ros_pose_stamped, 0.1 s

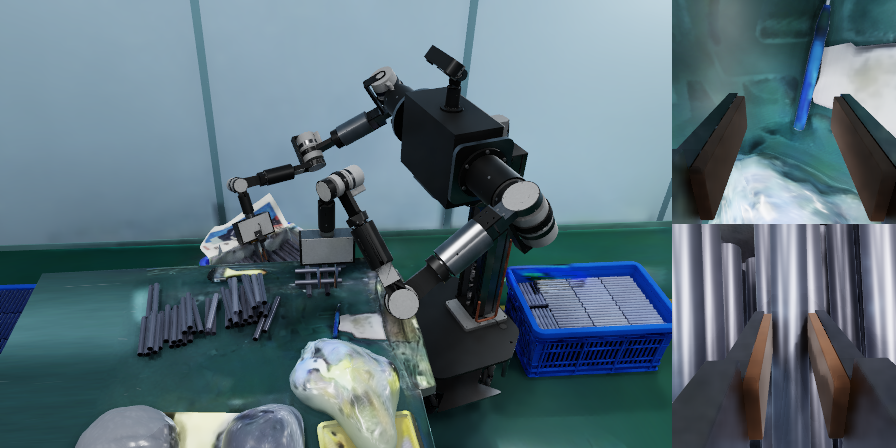R 561 -311 286, -13 43 -89, 96 29 0, 14. L 516 320 646, 0 0 -100, -97 25 0, 36. Camera 905 1476 1674, -28 -78 -56, -94 34 0
right_pose: {position: {x: 0.5613, y: -0.3110, z: 0.2857}, orientation: {x: -0.577, y: -0.783, z: -0.138, w: 0.188}}
right_gripper: {position: 0.0143}
left_pose: {position: {x: 0.5158, y: 0.3197, z: 0.6461}, orientation: {x: 0.611, y: -0.792, z: -0.001, w: 0.000}}
left_gripper: {position: 0.0364}

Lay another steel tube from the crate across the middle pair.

right_pose: {position: {x: 0.5613, y: -0.3110, z: 0.2857}, orientation: {x: -0.577, y: -0.783, z: -0.139, w: 0.187}}
right_gripper: {position: 0.0068}
left_pose: {position: {x: 0.5158, y: 0.3195, z: 0.6461}, orientation: {x: 0.611, y: -0.792, z: -0.001, w: 0.000}}
left_gripper: {position: 0.0373}
